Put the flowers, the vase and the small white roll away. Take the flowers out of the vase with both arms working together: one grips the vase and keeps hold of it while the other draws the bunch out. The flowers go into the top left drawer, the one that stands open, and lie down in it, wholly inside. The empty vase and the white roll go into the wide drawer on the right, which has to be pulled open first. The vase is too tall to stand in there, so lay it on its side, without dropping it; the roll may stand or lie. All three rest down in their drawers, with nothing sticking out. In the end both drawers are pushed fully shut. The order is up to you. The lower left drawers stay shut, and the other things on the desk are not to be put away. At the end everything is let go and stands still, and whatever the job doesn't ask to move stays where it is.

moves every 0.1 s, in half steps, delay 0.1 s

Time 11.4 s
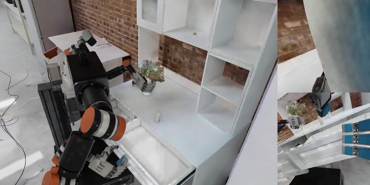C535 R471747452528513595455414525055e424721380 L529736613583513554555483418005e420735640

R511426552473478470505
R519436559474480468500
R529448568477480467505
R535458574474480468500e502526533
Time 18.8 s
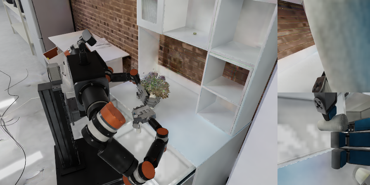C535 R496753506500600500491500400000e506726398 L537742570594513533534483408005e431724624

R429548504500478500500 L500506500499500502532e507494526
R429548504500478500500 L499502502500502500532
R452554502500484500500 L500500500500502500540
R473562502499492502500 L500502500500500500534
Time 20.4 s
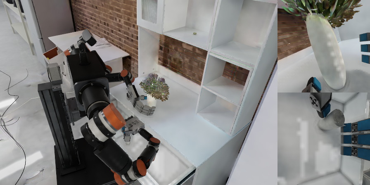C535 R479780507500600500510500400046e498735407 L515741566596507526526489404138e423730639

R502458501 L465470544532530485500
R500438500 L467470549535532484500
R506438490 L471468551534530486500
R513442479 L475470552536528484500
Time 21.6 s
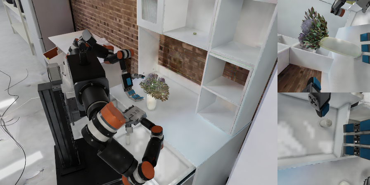C535 R486753503517598506509505401064e507726398 L508721596586469459489566426139e433704670

R513486548513502467519 L524488520535510471500
R513486548513502467514 L526490515534510469500
R512486550511502468519 L526492506532510468500
R513488553511502468514 L527492502532510468500
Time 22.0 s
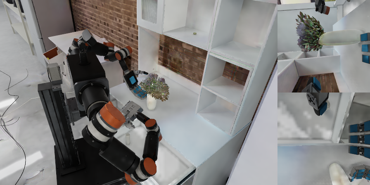C535 R490750516545588515509513401092e510725404 L516717600572461442506586450139e434699671

R515488554513502467519 L526494493531510467500e501508492
R515488554513502467515 L526496489529508464500e498518488
R515488554512502466520 L520498482528508464500
R516488556512502466516e509498547 L516498481528508464500
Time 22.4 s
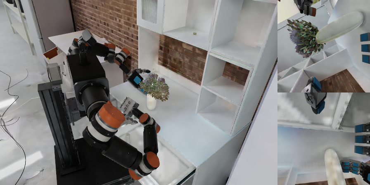C535 R494748528566571522511519403118e514723413 L523713598556458429531590471139e434702669

R519488559512500466518e508498551 L511500478528508464500
R519490559509500467513 L507500477528510464500
R519492559507502466509 L503502475528510464500
R521490565508502464505 L501500477528510464500
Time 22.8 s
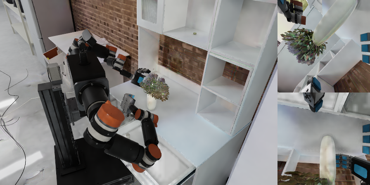C535 R498746541583550525515523404137e516721425 L526709594539459418558580488139e433705667

R521488567506500464500 L495500474528512464500
R521490567503502465500 L493502475528512464500
R520490564501504466500e475508572 L489502474529512466500
R517490559497504469500e472508569 L487500473529512466500
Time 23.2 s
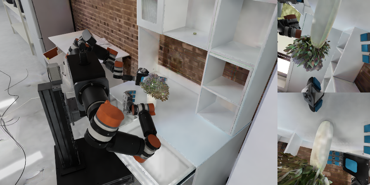C535 R504744555594524524520520404139e516720438 L526704589522468408580560498139e431710665

R509492542499502480500 L486500475529514464500
R505494526501502487500 L486502475529514464500
R502498512499502493500 L486502475529514466500
L484502474531514467500
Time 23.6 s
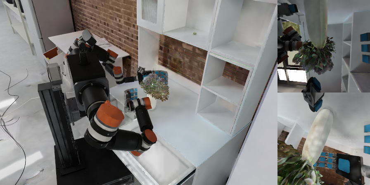C535 R505743562597513522520517403139e512720447 L523700584507483402595531501139e431712663

L485502479531514467500
L487502480529514471500
L491508485523510481500
L495514491516506492500
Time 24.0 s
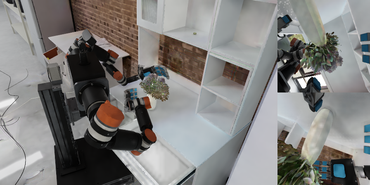C535 R505743562597513522520517403139e512720447 L520696581498501400600506498139e432712662

L500518496509504499500
Re494508498 L501518498505504504500
Re494508498 L500520500504504506500
L502520501504502506500
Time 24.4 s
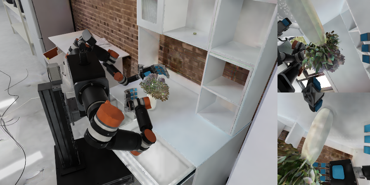C535 R505743562597513522520517403139e511721447 L520695580497503400600504497139e432711662

L502520501504502506500
L502520501502502505500
L502514501
L500508500
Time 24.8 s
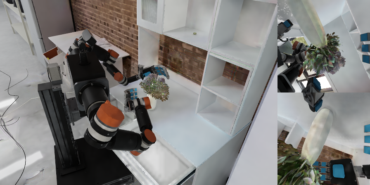C535 R505743562597513522520517403139e511721447 L520697580497504400600505497139e432711662

L500504500
hold
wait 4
R516500502
R535500505
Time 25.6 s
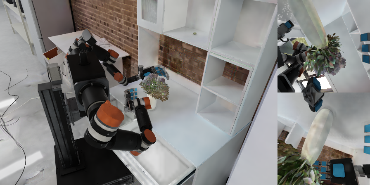C535 R506743562597513523520517404139e513719447 L520698580497505400600506497139e432710663

R568500508500500500495
R596500513500500500495
R594502512500502500493
R582504509500502500495e495510496
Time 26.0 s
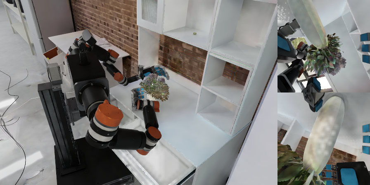C535 R523743565596512523521517404132e518714445 L520698580497505400600506497139e432711662

R565504509499502502494e481524503 L500500494
R552504510499502504494 L500500489
R536500508 L498500478
R520500504 L498502467
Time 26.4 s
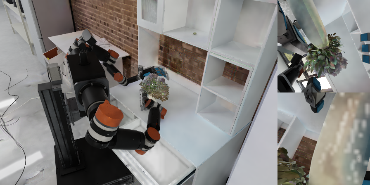C535 R536743567597513523521517404121e516716445 L520698577497505400600506497140e433711660

R509500504502500501468 L500500463
R502500501502500501468 L499500461
R500502500500502500476 L499500461500502500493
R500500500498500499473 L500500461500502500493
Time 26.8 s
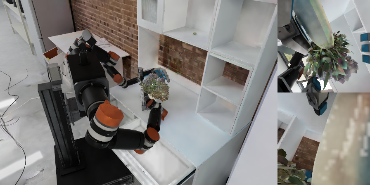C535 R537743567597513522520517404060e516716446 L520698569496505400600506496137e434713655

R500498500500500500473 L501500466500500500491
R500500500500500500473e490510503 L501498470500500500493
R500500500500500500475e490510503 L503498475500500500490
R500498500502500501474 L504498480500500500492
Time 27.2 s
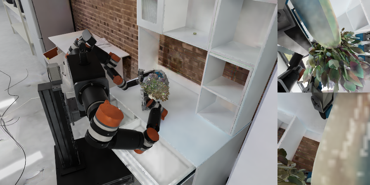C535 R537743567597513522520517404003e515717446 L520698562496505400600506496119e436713649

L503498486
L503498493
L501500496500500500462
L501500498500500500462
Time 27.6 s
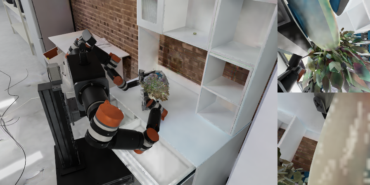C535 R537743567597513523520517404003e515717446 L521698560496505400600506496078e436713647

hold
hold
hold
hold
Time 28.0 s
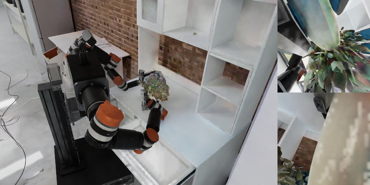C535 R537743567596513523521517404003e515718446 L521698560496505400600506496079e436713647

hold
hold
L500500500500500500466
L500500500500500500466
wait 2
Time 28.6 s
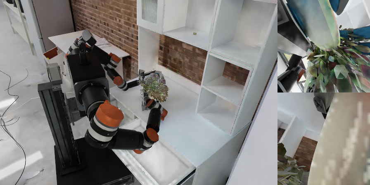C535 R537743567596513523521517404003e515718446 L521698560496505400600506496047e437713647

hold
hold
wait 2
L500490500
L500480500
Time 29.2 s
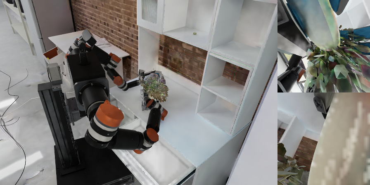C535 R537743567596513523521517404003e515718446 L521697560496505400600506496046e437713648

L499460502e501494513
L499442502e504486517
L501432503
L500428500
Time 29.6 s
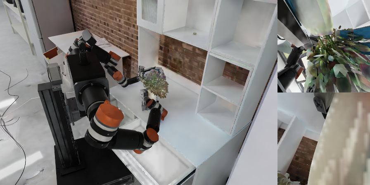C535 R537743567596513523521517404003e515718446 L521686560496505400600506497046e438709651

L500426500
L499426502
L499420502498504499500
L500416500498506499500e510470513
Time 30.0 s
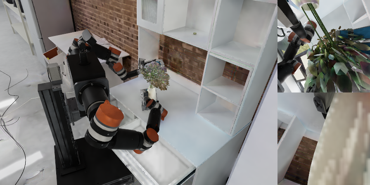C535 R537743567596513523521517404003e515718446 L521670560495505400600507495046e441701654

L500410500501506498500e508470512
L500406504498508499500
L499410502498510499500
L500416500501508498500
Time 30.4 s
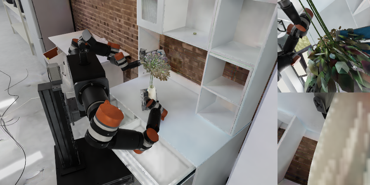C535 R537743567596513523521517404003e515718446 L521651560489505401599507489046e444693657

L499440502501506498500e504490501
Re491506505 L497462501e498520495
Re491506505 L502482505
L500496500
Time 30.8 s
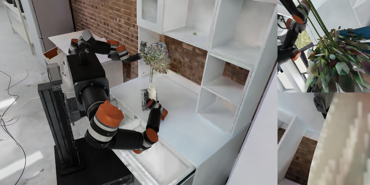C535 R537743567597513523521517404003e514718446 L521642560486505401599506486046e445689658

hold
hold
hold
hold
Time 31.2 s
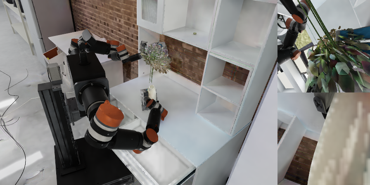C535 R537743567596513523521517404003e514718446 L521642560486505401599506486046e445689657

hold
hold
L498502506502496494500
L496504511506492490500
L494508521510482480500
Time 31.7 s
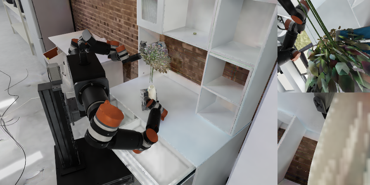C535 R537743567596513523521517404003e514719446 L520642561489508401599502489046e443693657

L488512530515474469500e478576489
L485520533518474466500e471584491
L486522540517472468500
R500492500 L478532539520470467500
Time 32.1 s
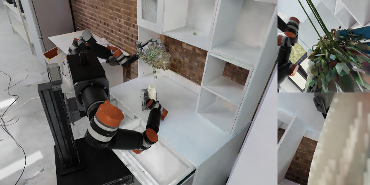C535 R537743567596513523521517404003e514718446 L517645568514521403597476509046e438705657

R499482497 L471542540520470467500
R495474481499500508500 L458562539519472469500
R488472465498500514500 L448578539519472469500
R477492439499500530500 L436590530514478476500
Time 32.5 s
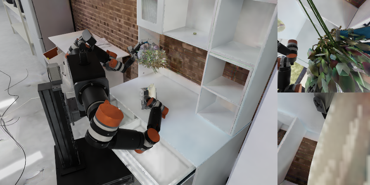C535 R535738563595519523519518404003e516717442 L508657578543527414582449525046e429716661

R465512415497500544500 L423594521509486482500e443532533
R463520405494500547500 L415590502502496490500e448528527
R461522404492500546500e487528430 L410584488497506497500
R463522405490500546500e485524436 L404578476492516503500
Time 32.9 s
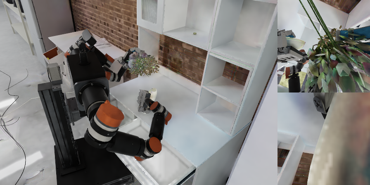C535 R527741546585549522514520403003e517720430 L492674580549525417576441527046e418724665

R461520404488500547500 L402572471490522509500
R461522404486500546500 L398564463490526515500
R461522404486500546500 L395558460487530521500
R461520404484502545500 L404554455488534525500e473514498
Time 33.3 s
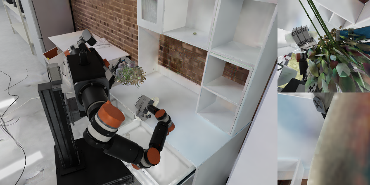C535 R518746525561578516508514401003e514724416 L469688573532521407584449517046e407731665

R461520404482502545500 L413554448488538530500e483512493
R460522406482500545500 L428560439487538532500
R460522406480500544500 L446568435490534535500
R458520406480502544500 L465584438504526534500
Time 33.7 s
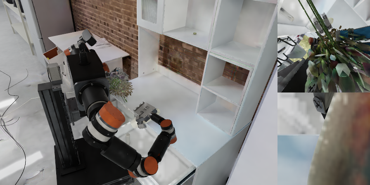C535 R508750503529596503505502400003e510725404 L452701561500515401596471496046e402735663

R458520406480502544500 L477600443514520529500
R462524413481502542500 L483606461530510521500e503496510
R465528421482502538500 L488608476545500512500e503488525
R480554453491500522500 L491600490547496502500
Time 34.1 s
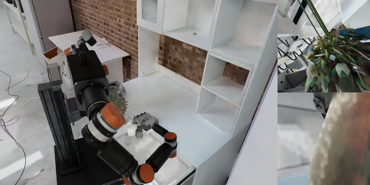C535 R498756481493599487506487401003e504726394 L446727549485535407598494482046e400736662

R495578485 L494594500546494497500
R498580495 L494588504545492495500
R498578499 L494582509543492494500
R499568502 L494576509539494494500
